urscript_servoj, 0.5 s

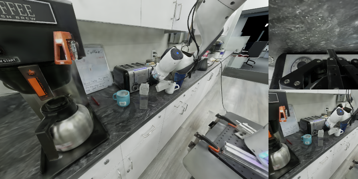R joints 35 24 -25 -121 -103 182 116, 607 183 40, 60 1 -80, -3 100 -1, 0. Camera 130 583 368, 75 -45 -49, -52 -85 -2
servoj([0.6106, 0.4210, -0.4339, -2.1107, -1.7941, 3.1781, 2.0272])
rq_move(255)

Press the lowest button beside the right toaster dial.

servoj([0.6001, 0.4904, -0.4431, -2.0380, -1.7107, 3.2120, 1.9548])
